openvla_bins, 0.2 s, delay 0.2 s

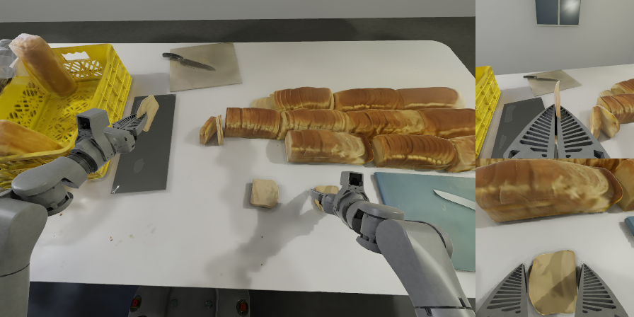R 314 126 737, 12 -1 99, 98 15 -12, 102. L -301 -137 671, 25 -60 76, 97 21 -15, 0. Camera 721, -3 -51 -86

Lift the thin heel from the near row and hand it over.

128 128 128 128 128 128 194 107 116 128 130 125 120 0
